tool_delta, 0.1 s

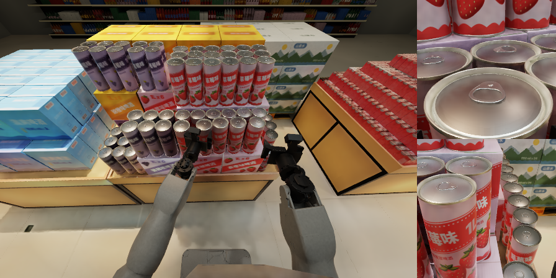R 279 448 347, 10 21 97, 99 -1 -10, 89. L -29 499 459, 29 1 96, 96 0 -29, 81. Base. Camera 697, 0 77 63, 100 0 0

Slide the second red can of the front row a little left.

R500499500500500500500 L501502501500500500478 B500500500
